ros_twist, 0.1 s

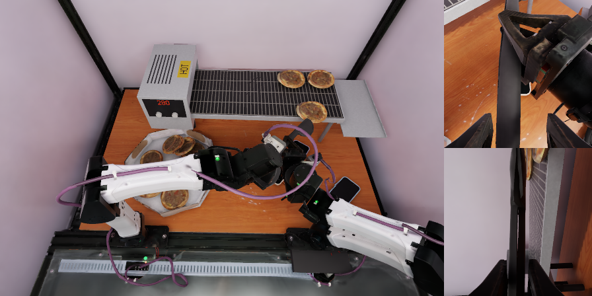R 263 -188 228, 100 3 -3, -3 5 -100, 14. L 164 -114 257, 53 -52 -67, -68 -73 3, 40. Camera -147 1 851, 52 2 -85, 2 -100 -2

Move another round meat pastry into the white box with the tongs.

right_twist: {linear: {x: 0.000, y: 0.000, z: 0.000}, angular: {x: 0.00, y: 0.00, z: 0.00}}
right_gripper: {position: 0.000}
left_twist: {linear: {x: 0.003, y: 0.000, z: -0.007}, angular: {x: -0.02, y: 0.01, z: 0.02}}
left_gripper: {position: 0.040}
